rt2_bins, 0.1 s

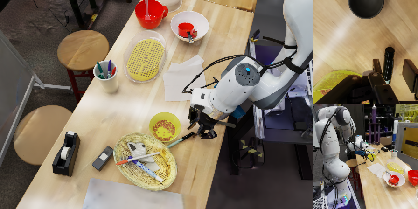R 398 325 41, 27 12 -96, -54 84 -5, 32. Camera 521 647 872, 2 -45 -89, -100 -7 1

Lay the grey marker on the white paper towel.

0 128 128 126 128 128 128 161
